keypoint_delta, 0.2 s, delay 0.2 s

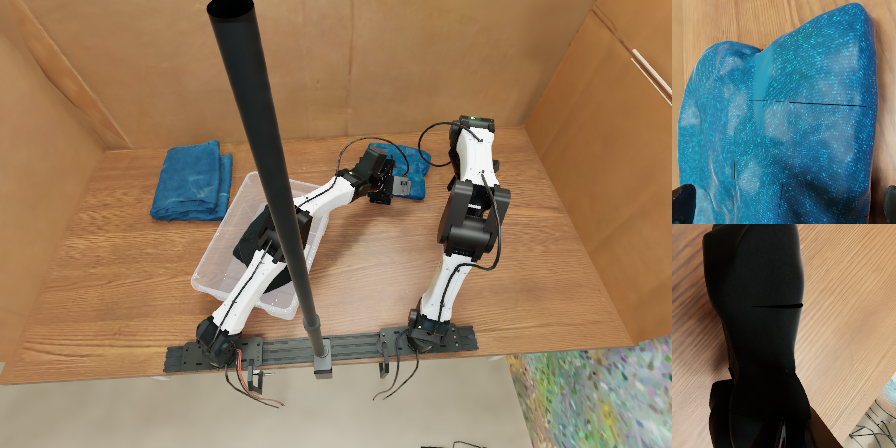R 368 745 516, 45 87 -22, 68 -49 -55, 9. L 170 860 689, 59 63 51, -9 68 -73, 91. Camera 926, -1 85 52, 100 1 0

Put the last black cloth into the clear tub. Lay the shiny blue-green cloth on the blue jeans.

R500500500506496495494504505 L505535508495493506496519486
